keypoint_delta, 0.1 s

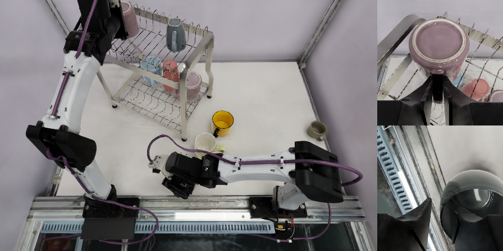R -58 778 176, -56 83 -1, 31 23 92, 27. L -238 438 642, -3 27 96, 100 1 3, 14. Camera 848, -2 87 50, 100 2 0

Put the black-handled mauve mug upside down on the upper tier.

R500499500508506525492494476 L499500501523502501477501499
